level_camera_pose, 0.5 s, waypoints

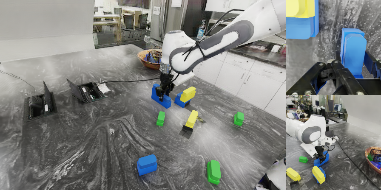R 136 453 617, 1 100 0, -74 1 -68, 45. Camera 497, 2 58 82, 100 -4 0
R534613404501600500426501432045

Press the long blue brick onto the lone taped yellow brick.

R535619403500600500426500432044
